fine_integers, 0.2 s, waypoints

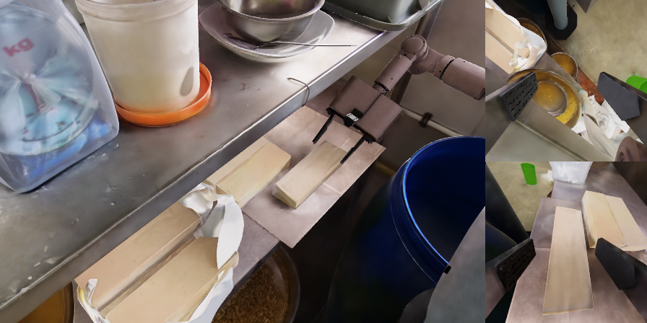R 412 -367 95, 12 77 -63, 98 1 19, 82. L 302 436 431, -4 -6 -100, -70 71 -1, 82. Camera 126 277 775, 46 -49 -74, -73 -68 0
41198,-36653,9537,-16648,-18309,-9777,8200,30199,43622,43087,11678,-28448,658,8179

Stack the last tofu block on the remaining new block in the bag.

41113,-33001,9845,-15609,-17450,-10878,8166,30201,43622,43092,11678,-28449,659,8179
